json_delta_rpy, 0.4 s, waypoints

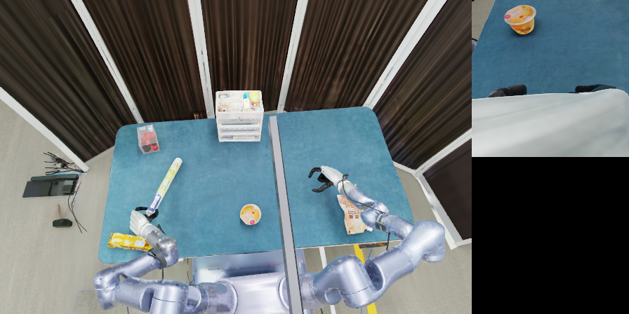R 409 -297 114, -7 78 -63, 99 -1 -12, 58, tips -4 87 124, -14 135 140, -22 84 85, -38 77 76, -54 79 68. L 368 401 76, 70 -38 -60, 34 92 -18, 36, tips -6 90 118, 8 121 141, 19 82 84, 32 76 70, 49 80 63. Camera -8 56 1256, 45 -3 -89, -9 -100 -1

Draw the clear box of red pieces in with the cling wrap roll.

{"right": {"position": {"x": 0.0, "y": 0.1, "z": 0.1}, "grip": 0.62, "thumb": {"thumb_x": 0.0, "thumb_y": 0.1, "thumb_z": -0.2}, "index": {"index_x": 0.0, "index_y": -0.4, "index_z": 0.0}}, "left": {"position": {"x": -0.7, "y": 59.6, "z": -1.5}, "rotation": {"roll": -0.9, "pitch": 0.4, "yaw": 11.1}, "grip": 0.00, "thumb": {"thumb_x": 0.0, "thumb_y": 0.0, "thumb_z": 0.1}, "index": {"index_x": 0.0, "index_y": -0.2, "index_z": -0.1}}}
